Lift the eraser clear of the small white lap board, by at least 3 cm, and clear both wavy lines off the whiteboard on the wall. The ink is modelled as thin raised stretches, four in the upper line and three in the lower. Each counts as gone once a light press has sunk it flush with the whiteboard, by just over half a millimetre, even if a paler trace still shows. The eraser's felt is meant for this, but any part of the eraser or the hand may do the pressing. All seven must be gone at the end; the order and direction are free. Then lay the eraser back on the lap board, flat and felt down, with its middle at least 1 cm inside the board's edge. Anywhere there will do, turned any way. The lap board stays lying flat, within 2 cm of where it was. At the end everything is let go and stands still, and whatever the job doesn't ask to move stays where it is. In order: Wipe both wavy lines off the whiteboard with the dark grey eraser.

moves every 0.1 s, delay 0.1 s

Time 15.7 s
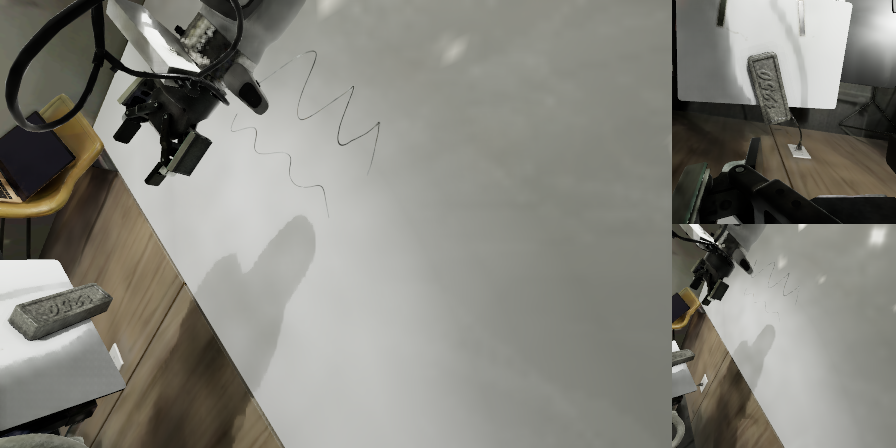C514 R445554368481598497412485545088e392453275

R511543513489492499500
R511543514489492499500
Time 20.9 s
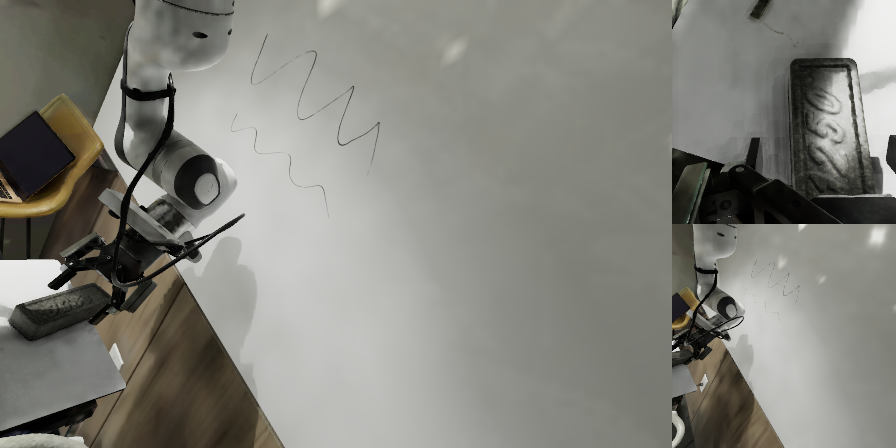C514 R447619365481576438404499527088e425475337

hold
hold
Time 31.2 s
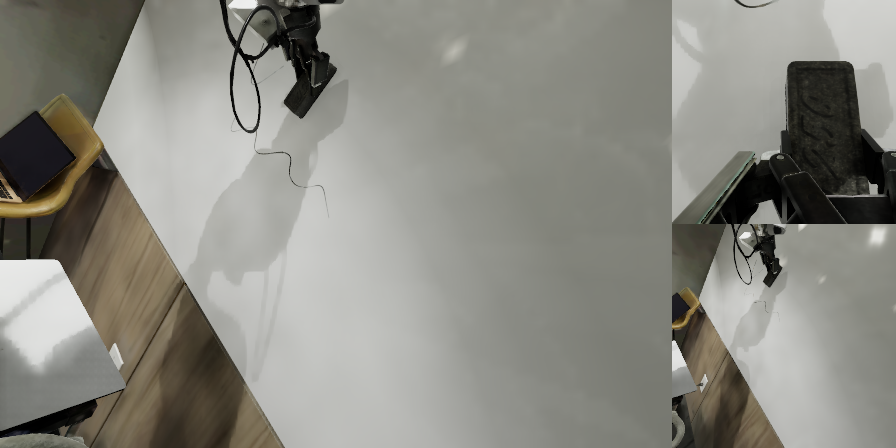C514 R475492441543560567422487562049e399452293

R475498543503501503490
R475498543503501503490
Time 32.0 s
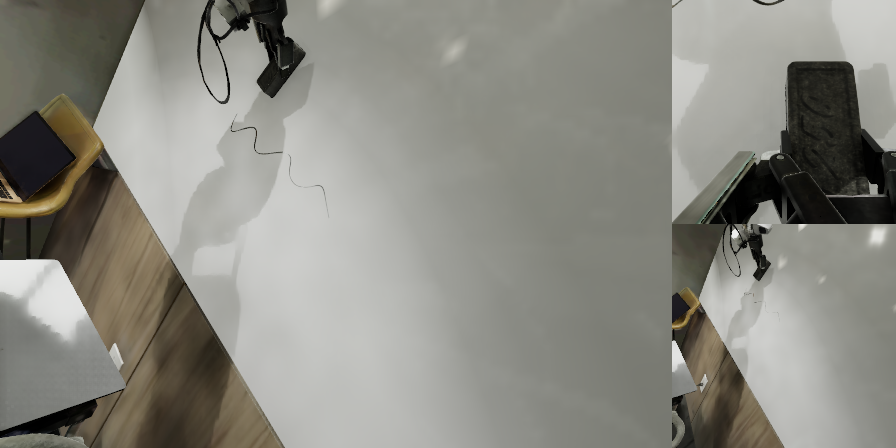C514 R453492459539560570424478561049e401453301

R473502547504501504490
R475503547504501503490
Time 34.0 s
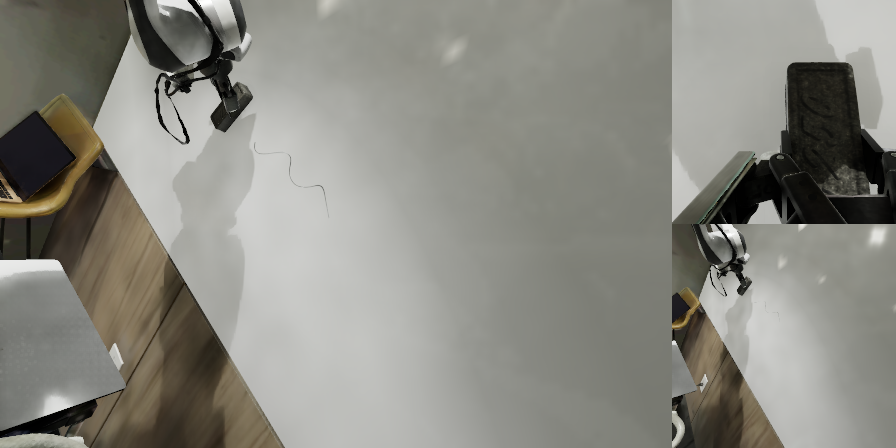C514 R437529473532559574423471556049e410459319

R566499464497506493490
R569495462497506492490
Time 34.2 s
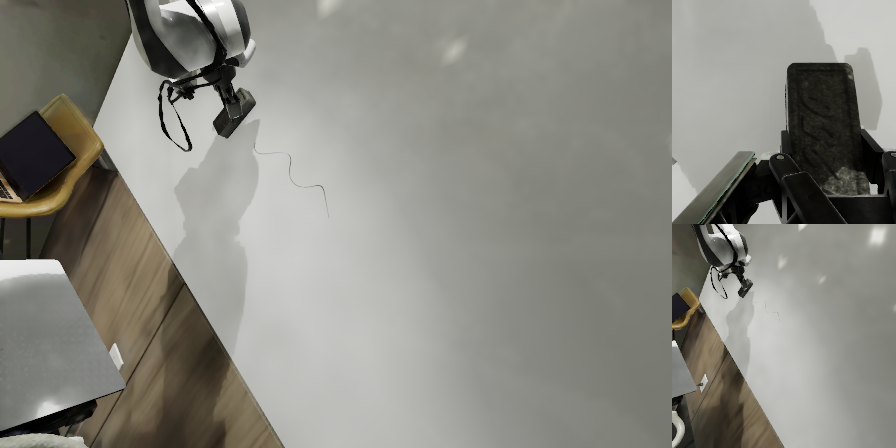C514 R441531470532560573423472557049e410458318

R573493458496506491490
R565492464497506492490
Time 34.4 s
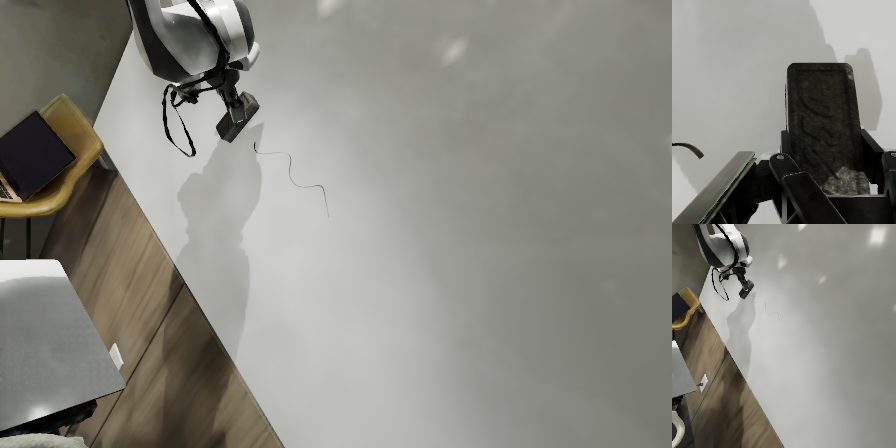C514 R445531466533560573422474557049e410458316

R566491463497506492490
R568490461497506492490
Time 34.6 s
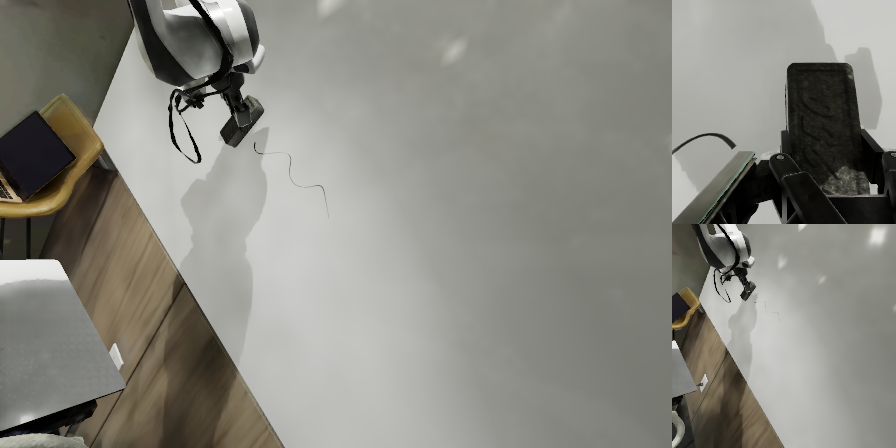C514 R449531463535560572422476558049e410457314

R571490458496506492490
R563490464497506493490
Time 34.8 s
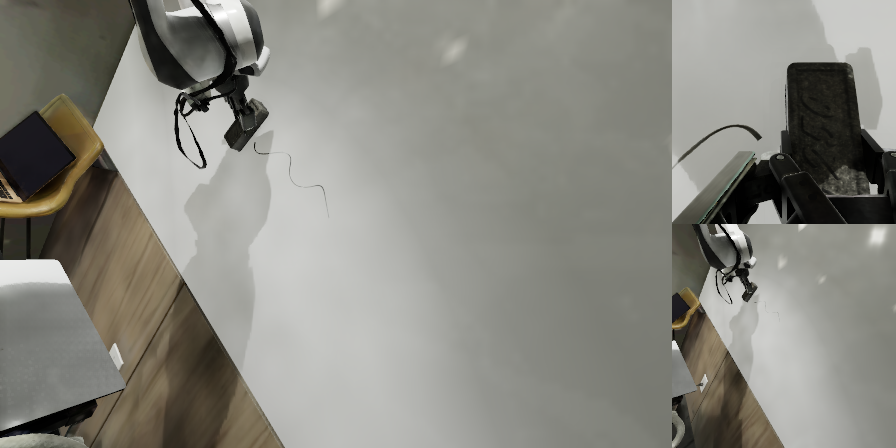C514 R454531459536560571421478558049e410456312

R563490464497506493490
R566490462497506493490
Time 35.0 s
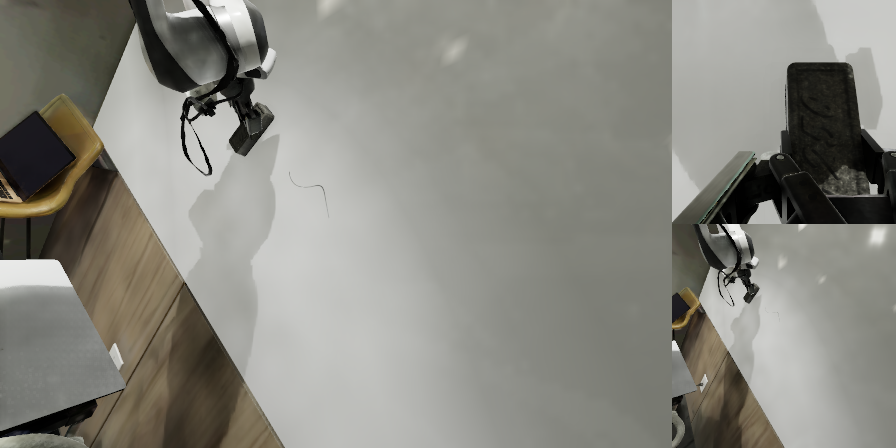C514 R458531456537561571421480558049e410456310

R569490458496505493490
R561490464497506493490
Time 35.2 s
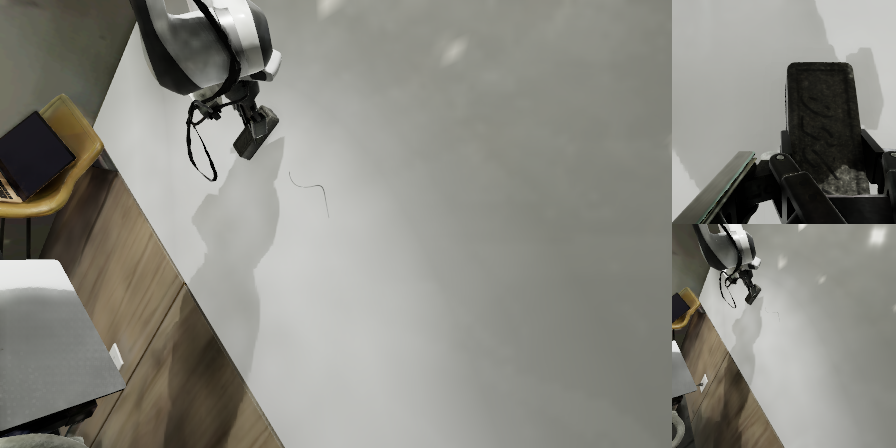C514 R462531452538561570421482558049e410455308

R562490463497506493490
R563490461497506493490
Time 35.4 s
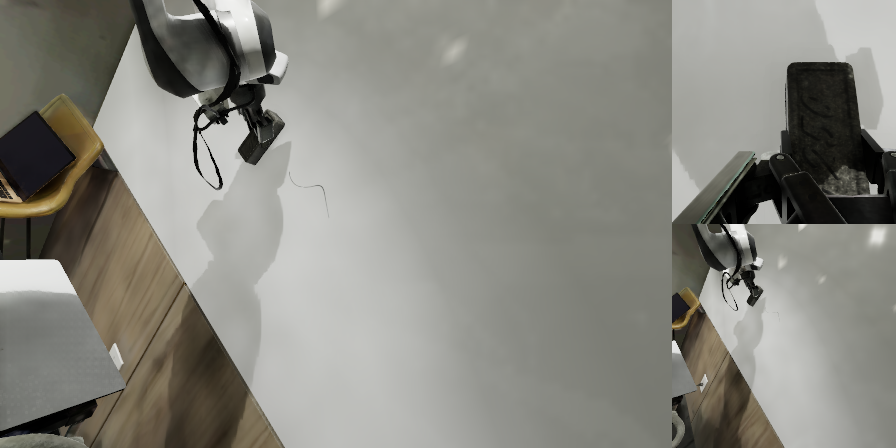C514 R467531448539561569421484559049e410455307

R567490458496505493490
R568490456496505493490
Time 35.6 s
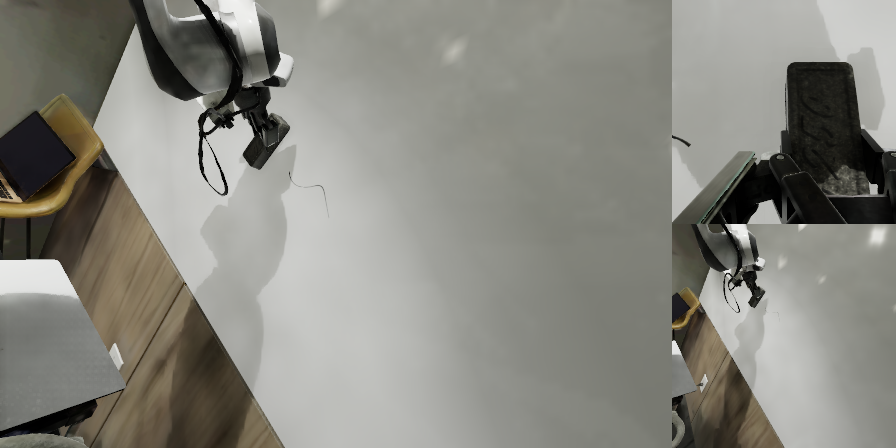C514 R471531445540561568421486559049e410455305

R569491454496505492490
R570491453496505492490
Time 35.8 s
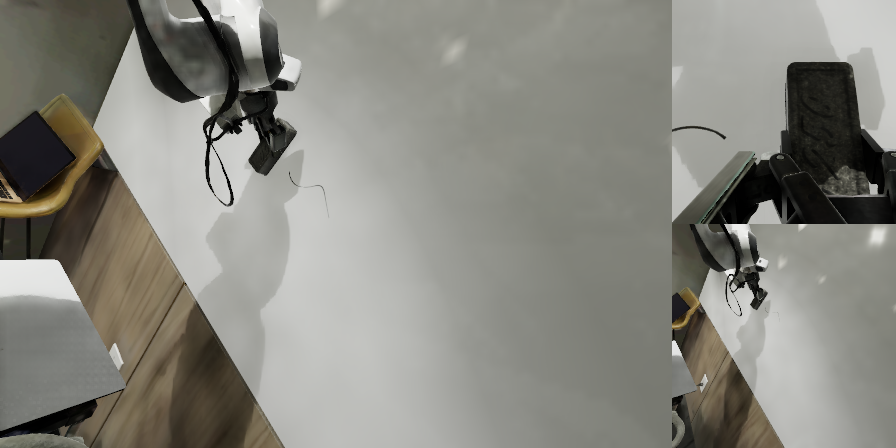C514 R476531440541562567421488560049e410454304

R568491453497505493490
R566491454497504493490
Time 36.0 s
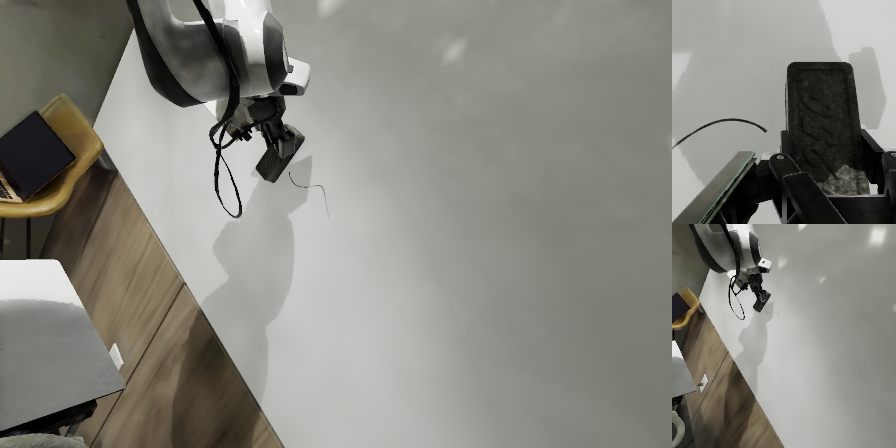C514 R483531435543562566421491560049e410454302

R564492454497504493490
R561492456496503493490
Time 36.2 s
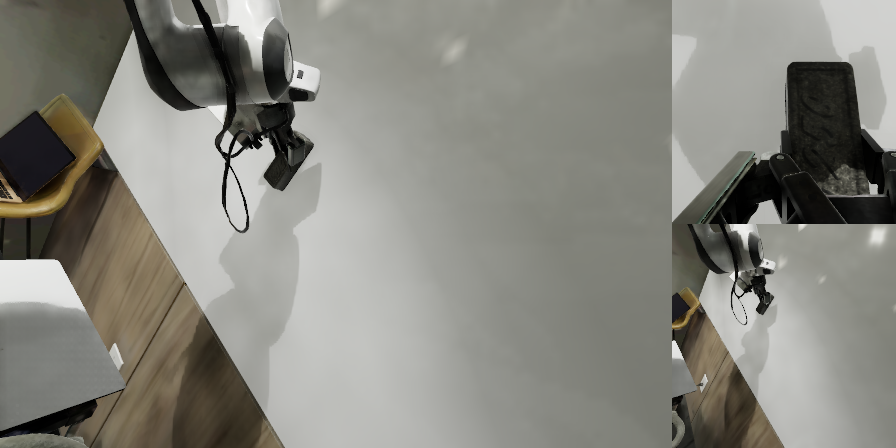C514 R489531430545561565421494561049e410454300

R560492458496503493490
R557493459497503494490
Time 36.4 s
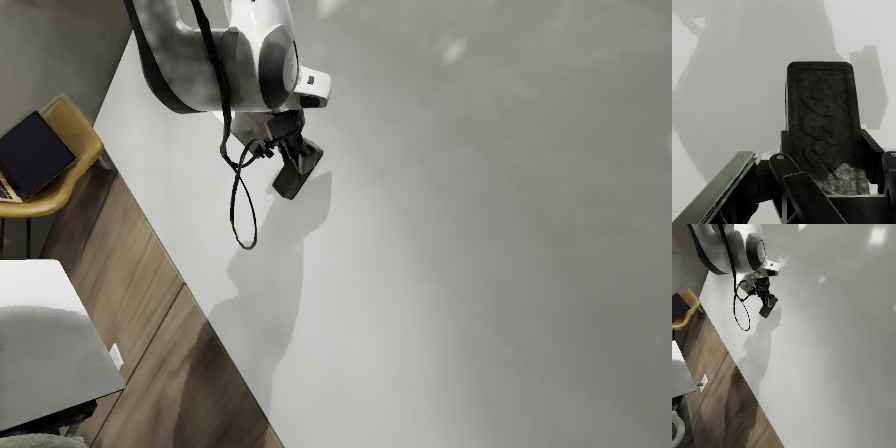C514 R496531424547561563421497562049e410454299

R552493463497502494490
R541493472498501495490
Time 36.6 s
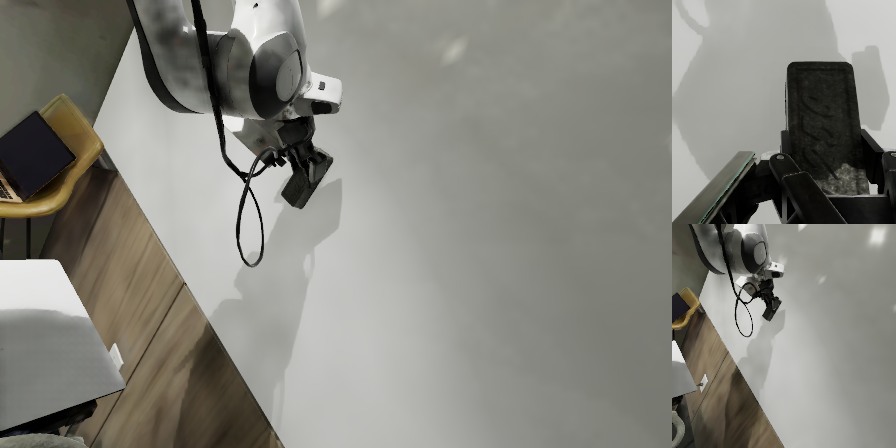C514 R502531419549561562422500563049e411453298

R535493476498501496490
R531493480499501497490
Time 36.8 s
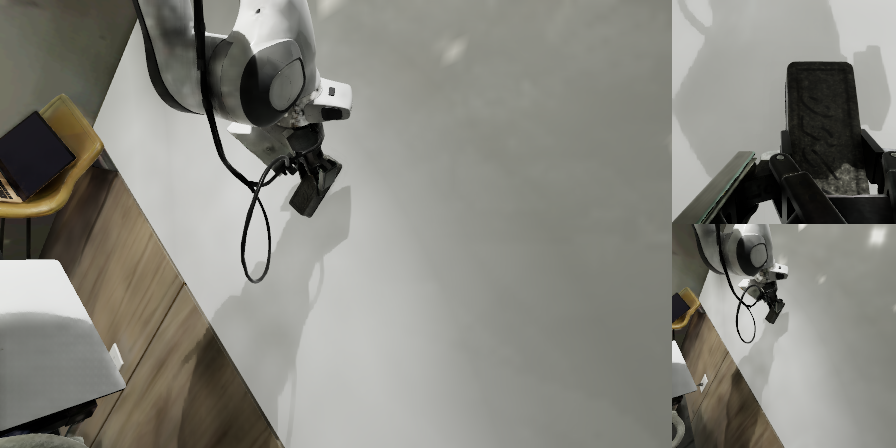C514 R507531415551561560422503563049e411453297

R529492481499501497490
R528493483500501497490
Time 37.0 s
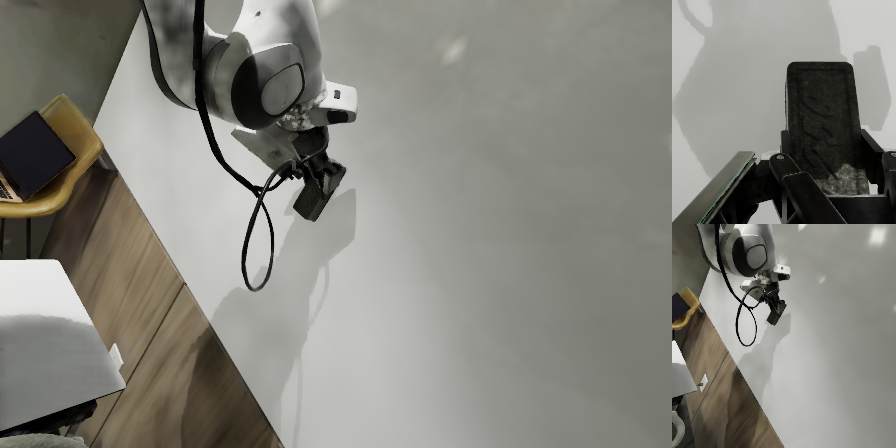C514 R510531413551562560422504563049e412453297

R526492484
R524492486
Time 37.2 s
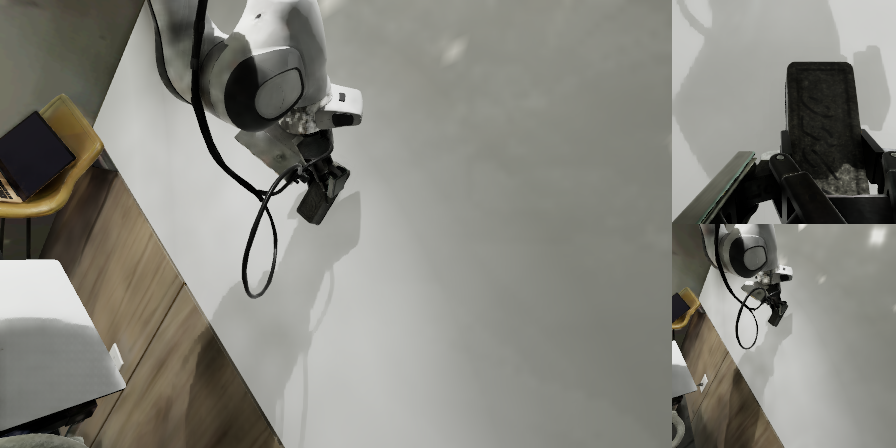C514 R512531411551562560422505562049e412454296

R522492488500501497490
R521492488500501497490
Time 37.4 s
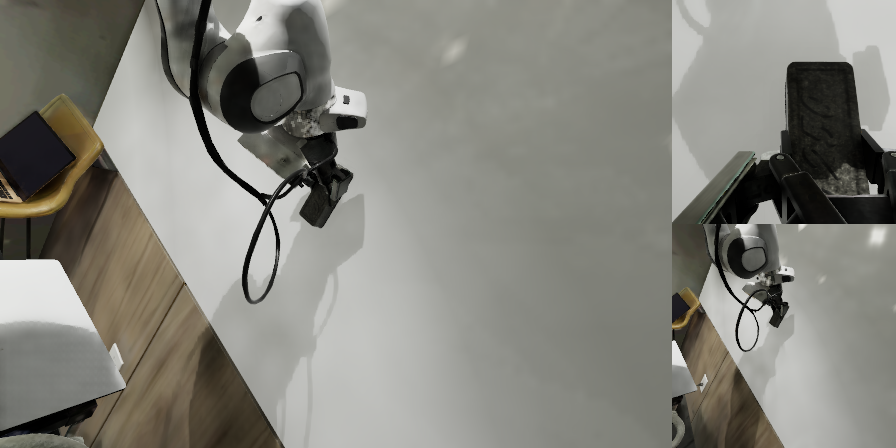C514 R513532410551562560422505562049e413454296

R521492488500502497490
R521492487500502497490
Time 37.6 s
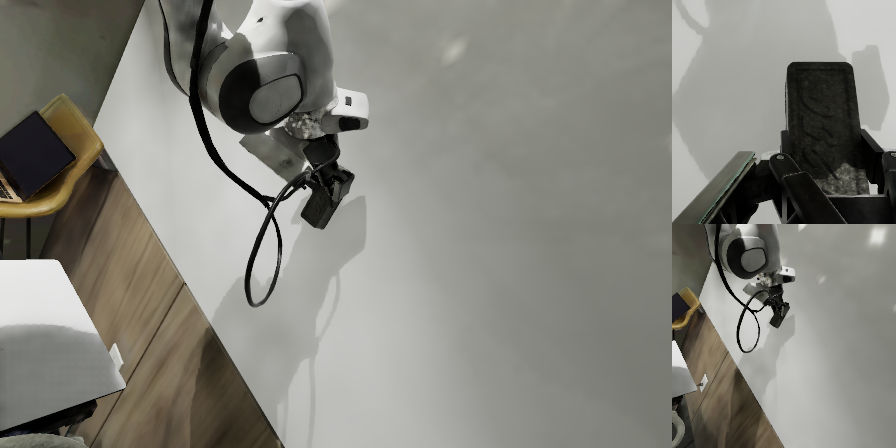C514 R514532409551562560421506562049e414454295

R519492489501502498490
R516491493
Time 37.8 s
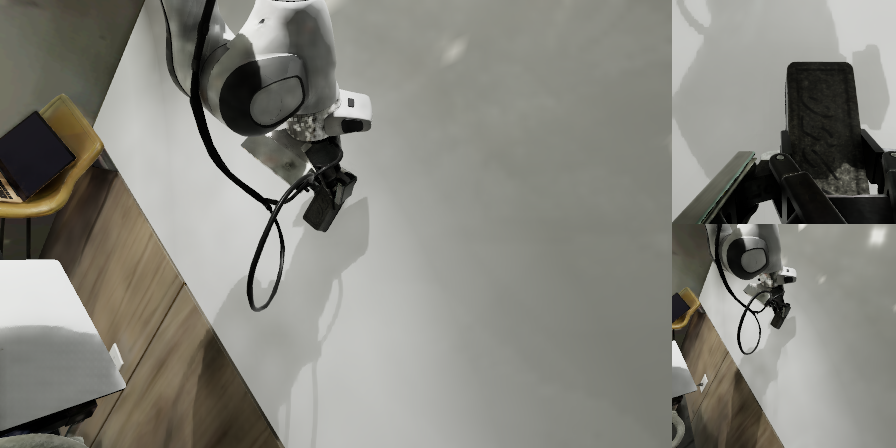C514 R516532408552562559422507562049e414454295

R512491498
R511491501
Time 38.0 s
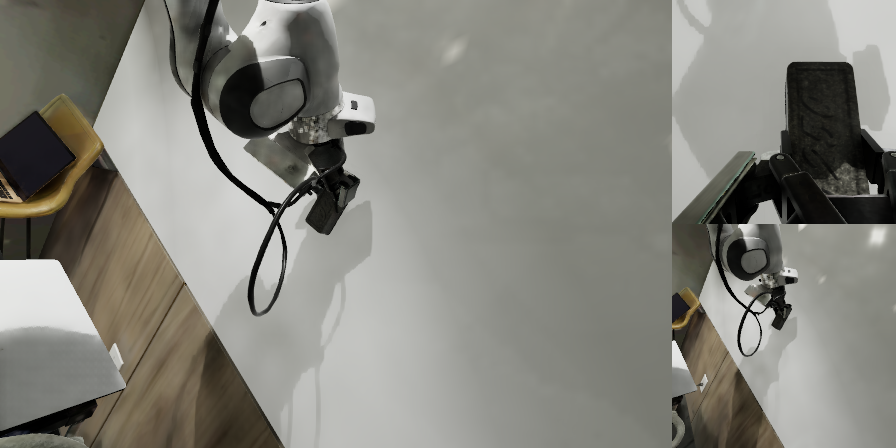C514 R517532407552562559422507562049e415454295

R500500500500500500490
hold
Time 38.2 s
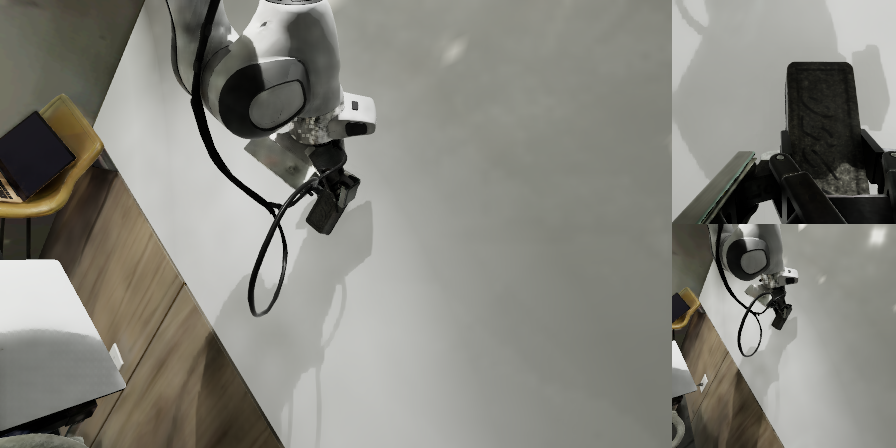C514 R517532407552562559422507562049e415454294

R499500499
hold
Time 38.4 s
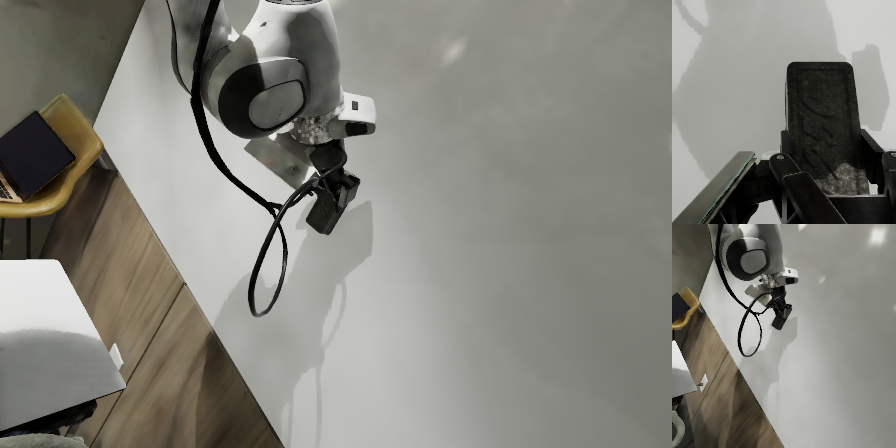C514 R517532407552562559422507562049e415454294

hold
hold
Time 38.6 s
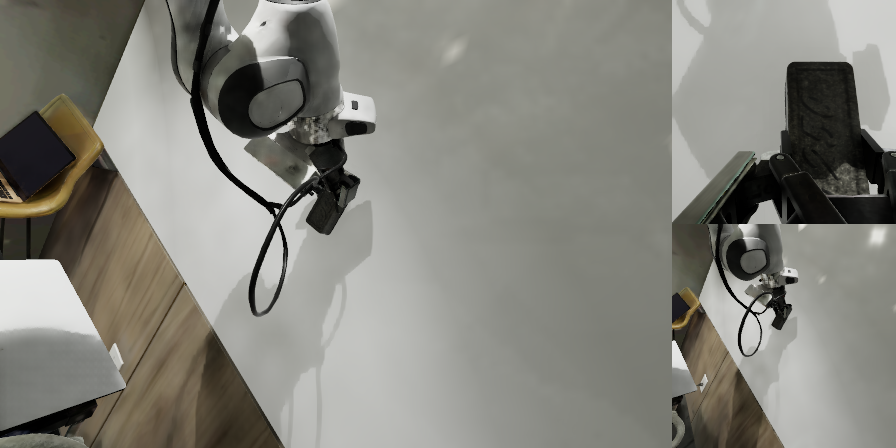C514 R517532407552562559422507562049e415454295

hold
hold
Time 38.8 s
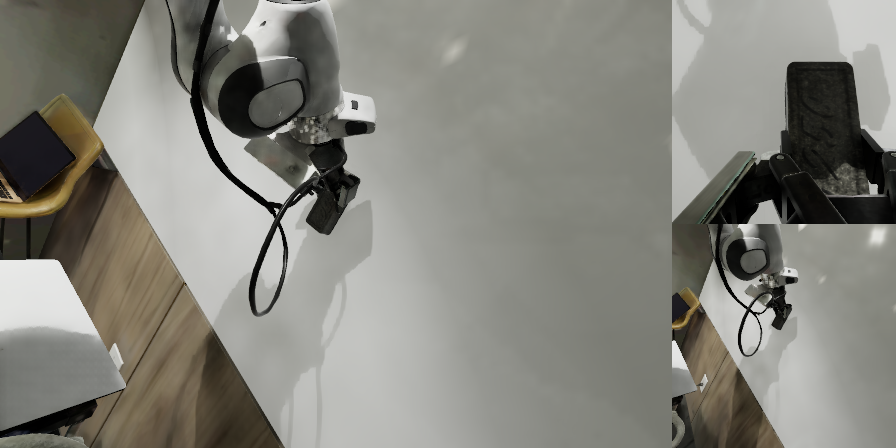C514 R517532407552562559422507562049e414454295

R493502493499500502490
R490502488
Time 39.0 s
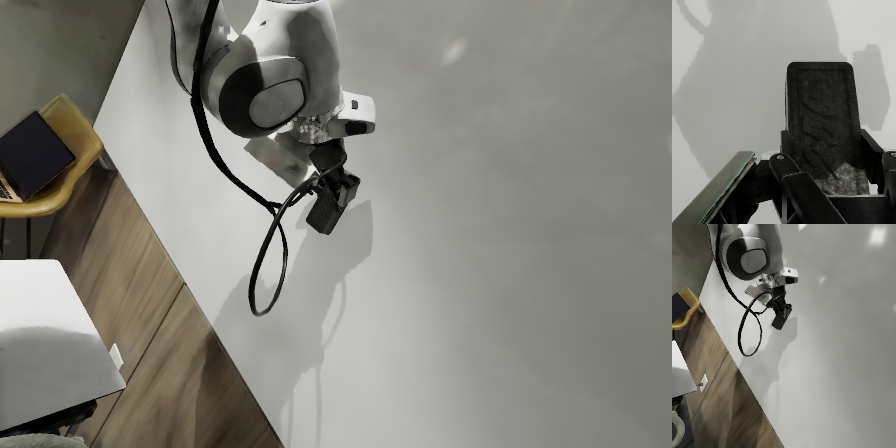C514 R517532407553561559422507562049e414454295

R481504477496500504490
R480504476496500504490
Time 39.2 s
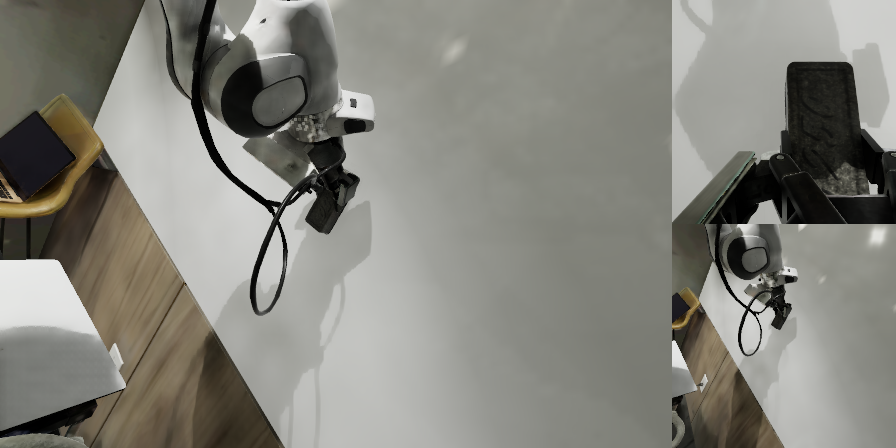C514 R517532406553562558422508562049e413454294

R472507469492499508490
R465509465488499511490
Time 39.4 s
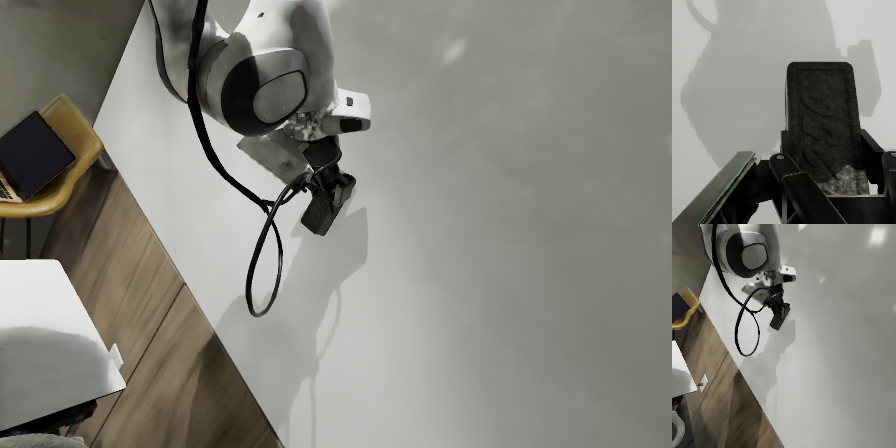C514 R515533403552564557422508562049e412453292

R464508467488499512490
R460512468487499513490
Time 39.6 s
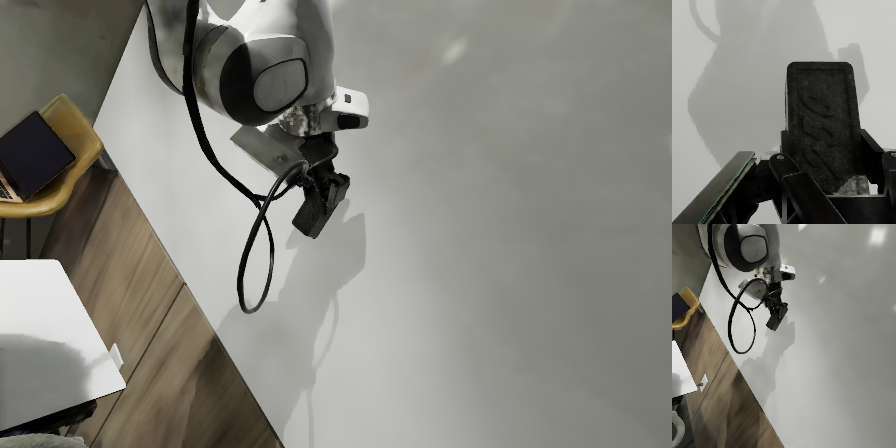C514 R511535400549569553422508562049e410453288

R458518468486499513490
R462520471487499512490
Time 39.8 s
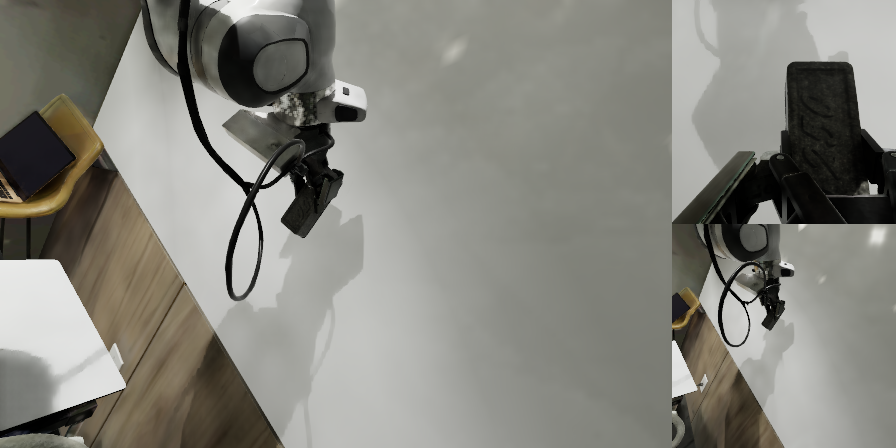C514 R507536396545575548421508561049e408453283

R461524472486500513490
R461527473485500513490
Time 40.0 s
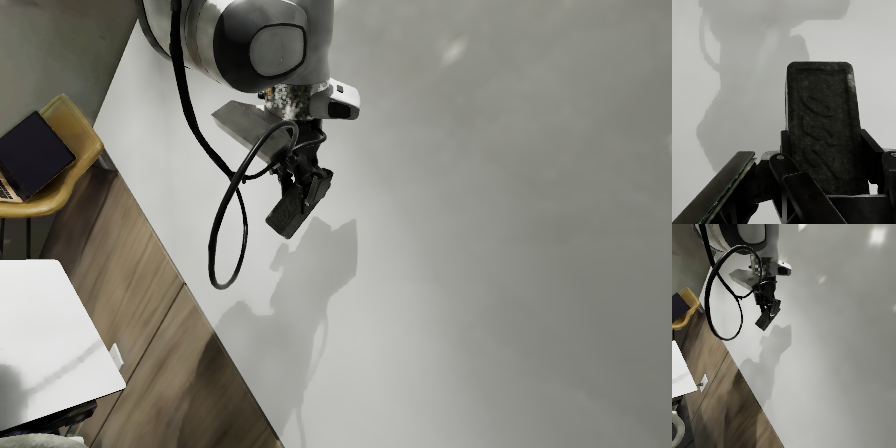C514 R502539393540581543421507560049e407453280

R464525476486500512490
R463526476486500513490
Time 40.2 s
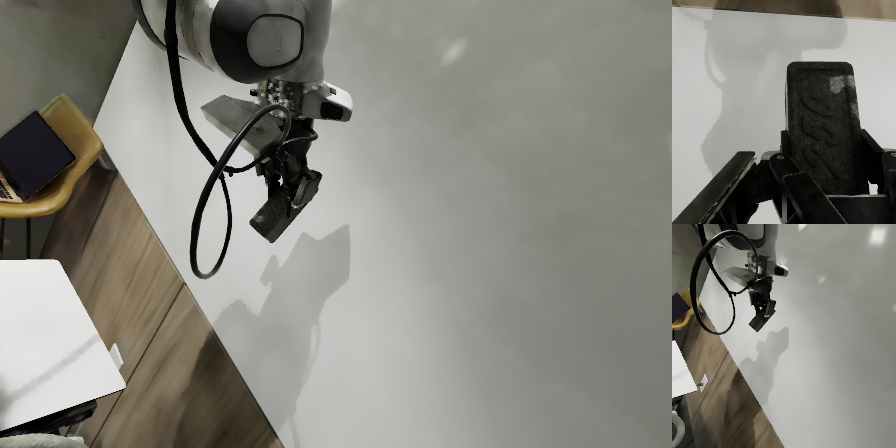C514 R498543390536586537420507560049e406453279

R461527475485500514490
R464524478487500513490
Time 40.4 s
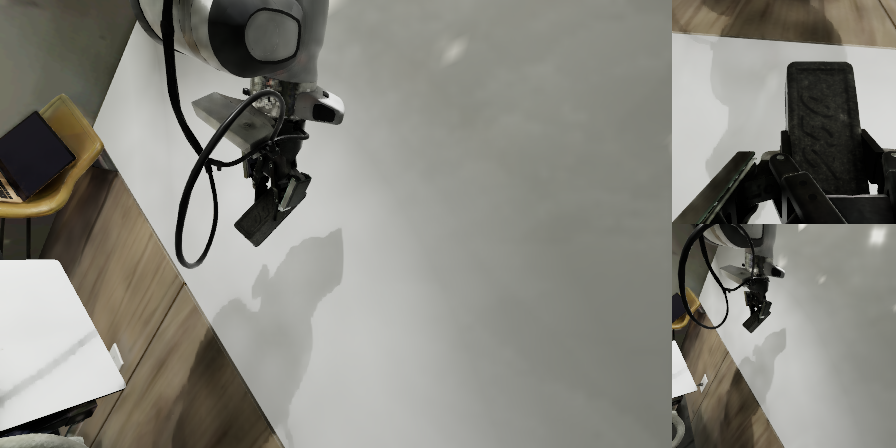C514 R494547386531590530420508560049e405453278

R461524480487499514490
R458526480486499515490
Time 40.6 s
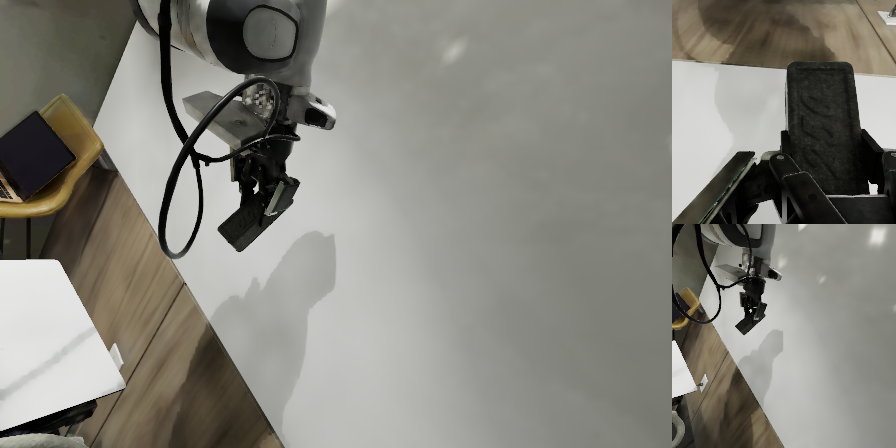C514 R490551383527594523420508559049e405453278

R461523482487499514490
R460524482486499514490
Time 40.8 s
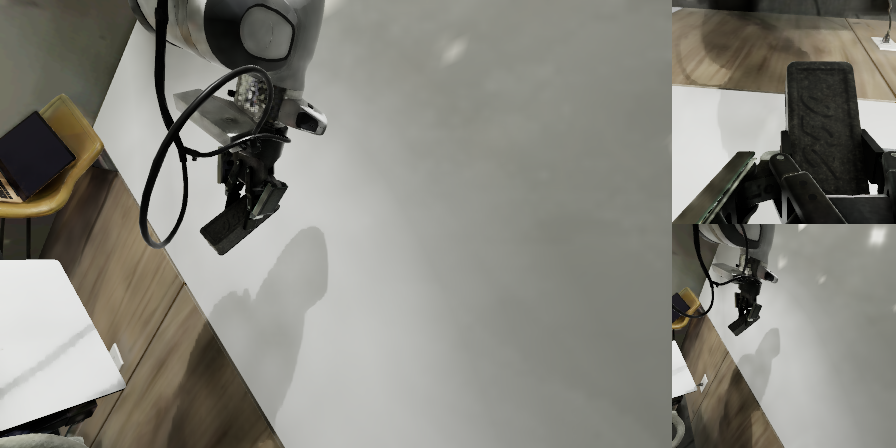C514 R485555380521596516420508559049e405453278

R460527481485499515490
R464524484486499514490
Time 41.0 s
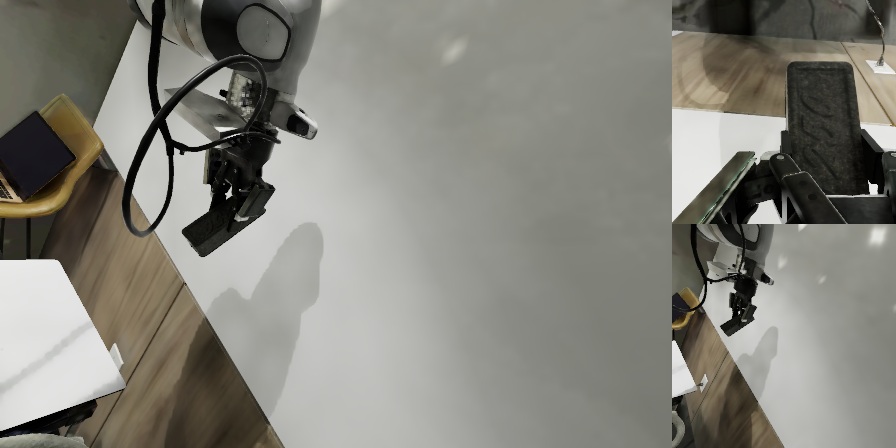C514 R480558377516598510419507558049e405453279

R463526484486499514490
R462526484485499515490
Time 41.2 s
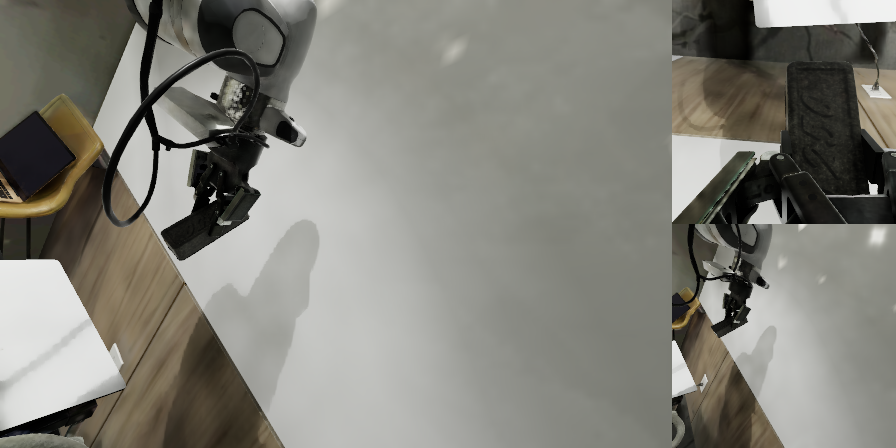C514 R475562374511599503419507558049e405452281

R466523486486499514490
R465523486485498515490
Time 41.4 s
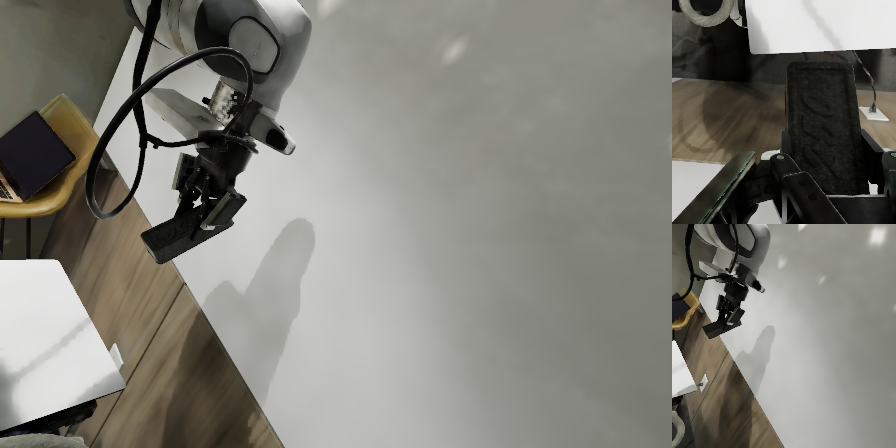C514 R471566372505600496419506558049e406452283

R463524484484498515490
R466521486486498514490
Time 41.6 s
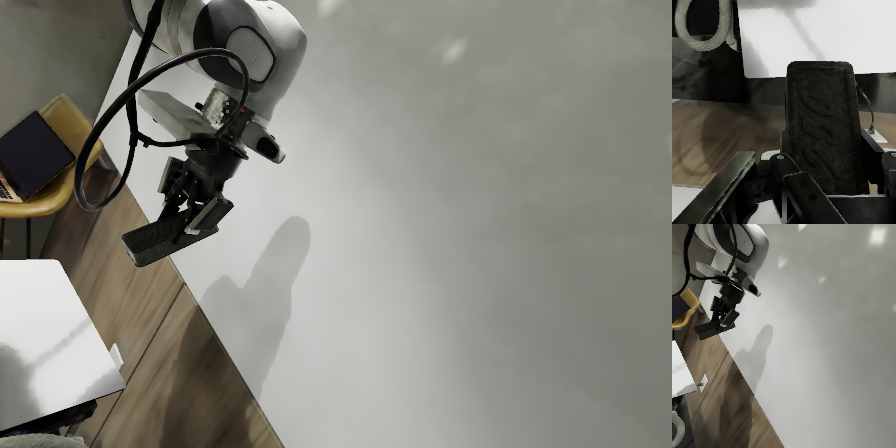C514 R467570369499599489419506558049e407452286

R465523486485498515490
R463524484484498516490
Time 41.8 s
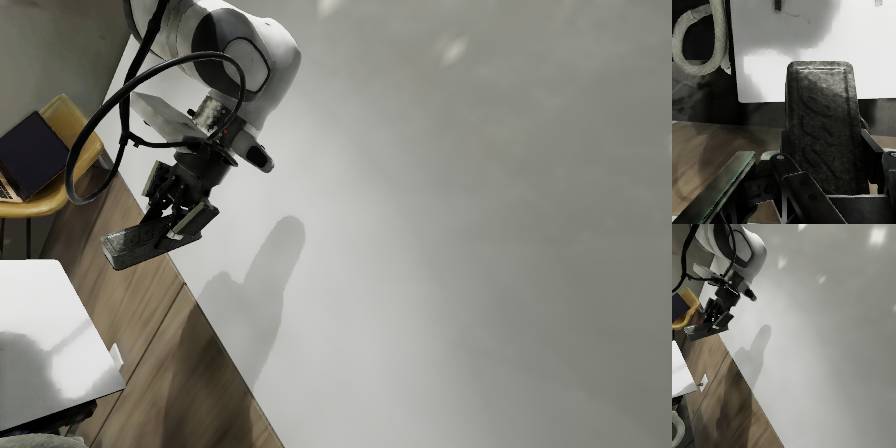C514 R462574367494598482418506557049e408452290

R466521486486499515490
R467524487485499515490
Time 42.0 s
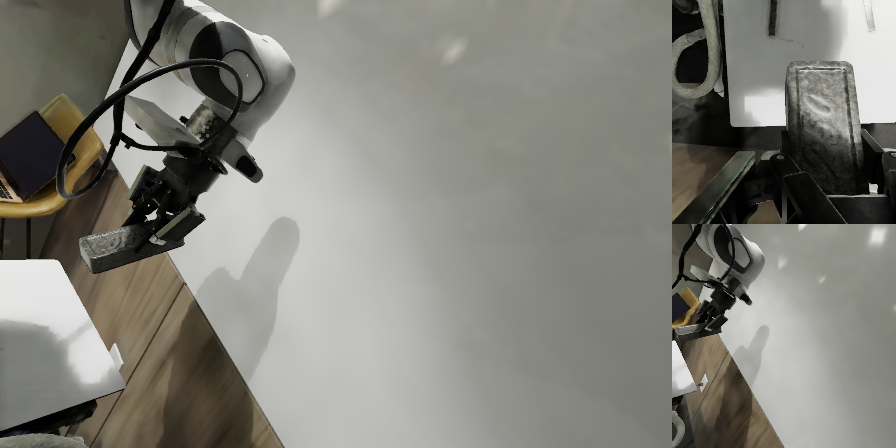C514 R458578364488596474418505557049e408453294

R467527487484499515490
R471524489486499514490
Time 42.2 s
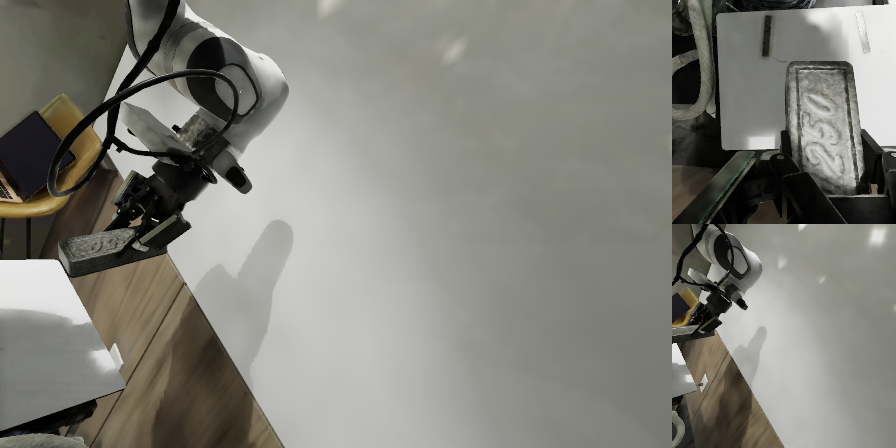C514 R454582361483593468418504557049e409453299

R474530491485499515490
R476534493484499516490
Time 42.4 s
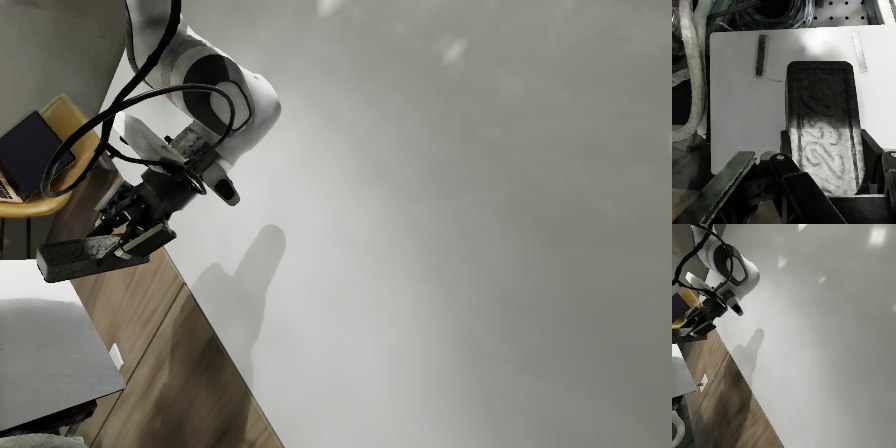C514 R450587359478590461417504556049e410455305

R480530495486499515490
R485535498488499513490
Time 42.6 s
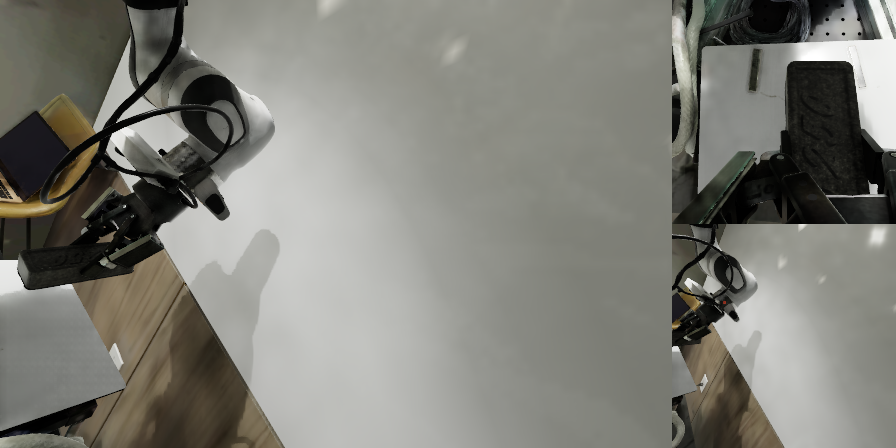C514 R447592357473585455417503556049e412457312

R489538500490499511490
R491538501491500510490
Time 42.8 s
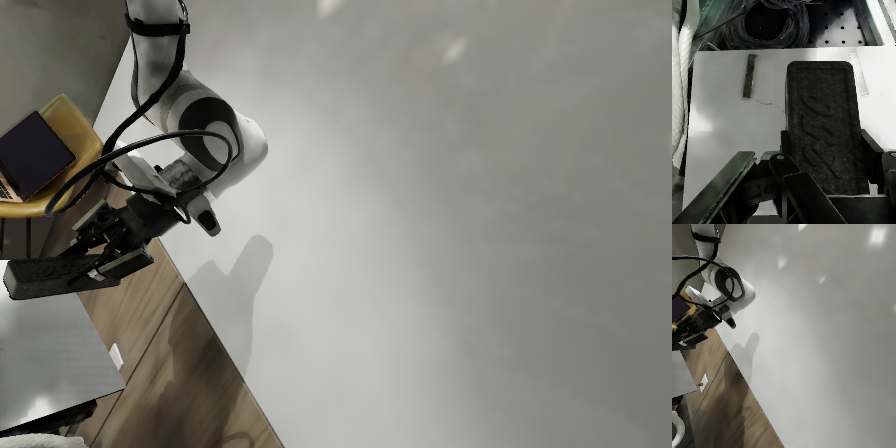C514 R446598357470581450417503555049e413460320

R493526501494500508490
R495522503496500507490
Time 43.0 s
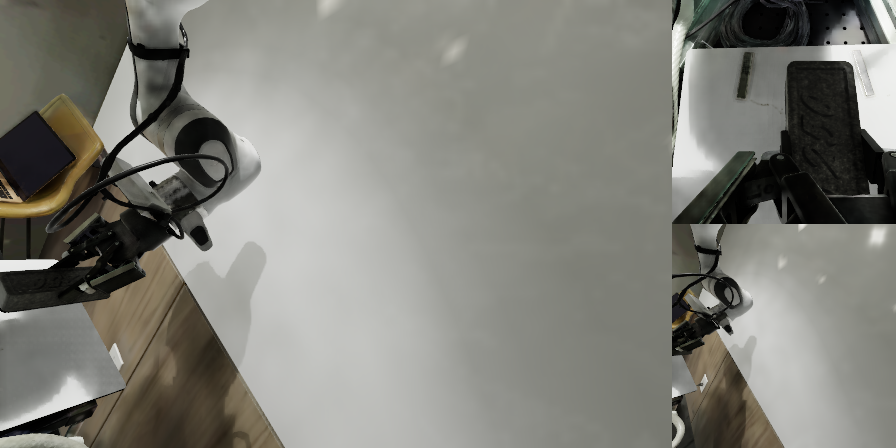C514 R445604356468578446416503555049e415464327

R495518504499501505490
R495517505500501504490
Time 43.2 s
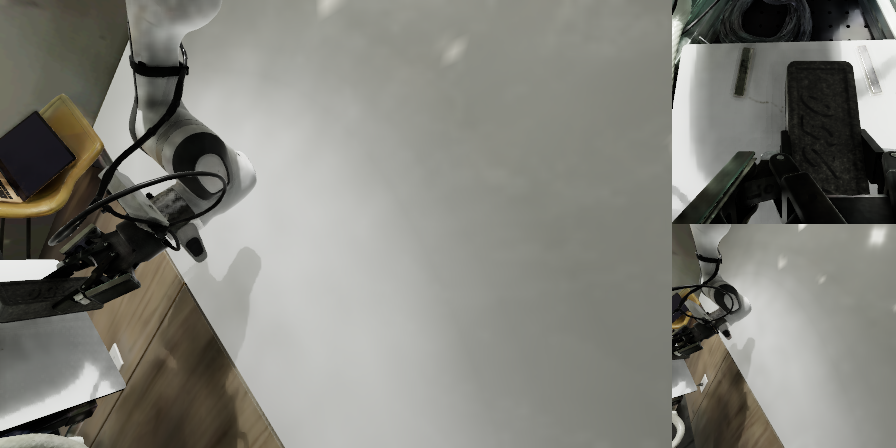C514 R445608356467576444416503554049e416467331

R496516504501501504490
R496514504501501503490
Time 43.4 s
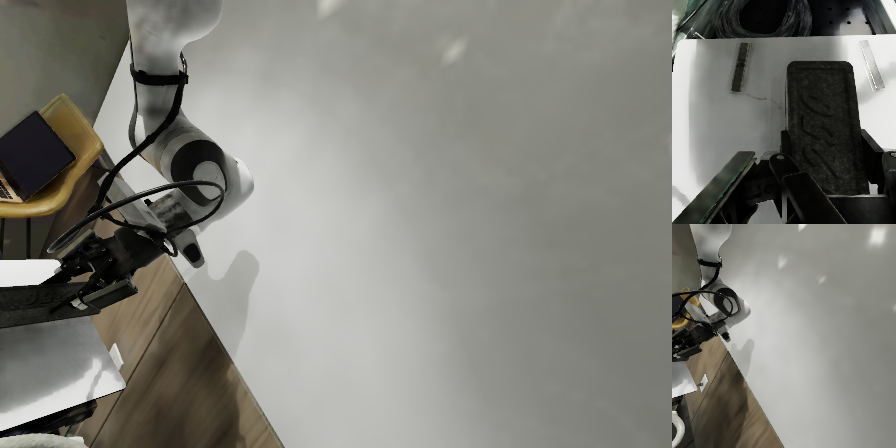C514 R445610356466575444416503554049e417468333

R496512504502501503490
R496510504502501503490
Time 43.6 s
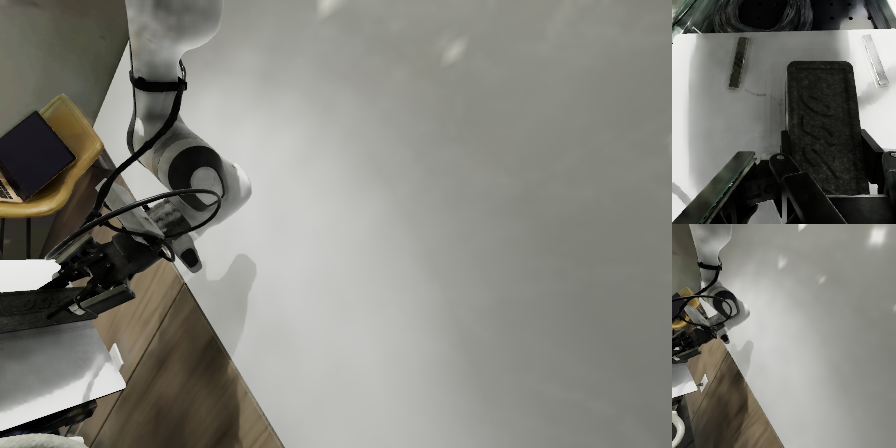C514 R445613356466575443416503554049e417470335

R495509504502501503490
R495509504502501503490
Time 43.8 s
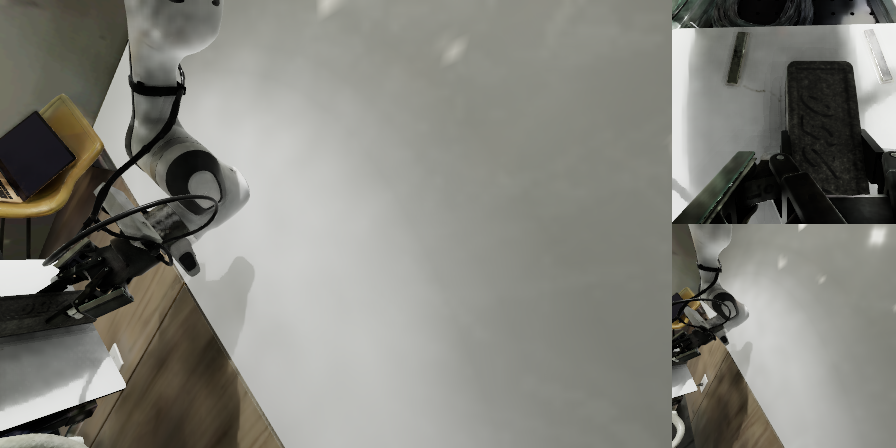C514 R445615356466575444416503554049e417471336

R496509504502501503490
R496506504502501503490
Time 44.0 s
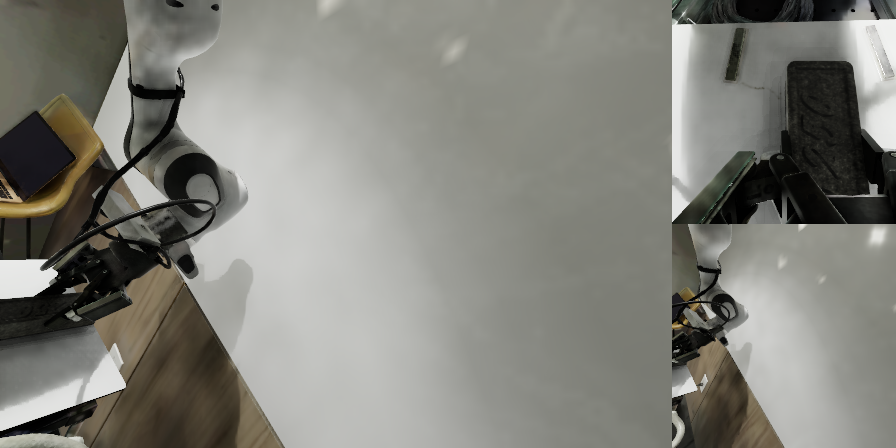C514 R445616356466575444416503554049e418471337

R496503504502501503490
R496501504502501503490
